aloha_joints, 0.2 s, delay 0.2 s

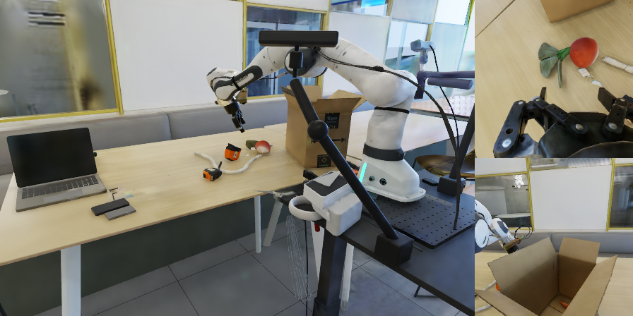R joints 15 62 5 -53 -33 99 -24, 731 112 135, -5 -52 -85, -80 54 -28, 84. Camera -585 926 496, 81 -48 -33, -51 -86 0
[0.264, 1.087, 0.094, -0.919, -0.574, 1.733, -0.417, 1.00]

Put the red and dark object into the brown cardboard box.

[0.250, 1.170, 0.092, -0.837, -0.586, 1.757, -0.452, 1.00]
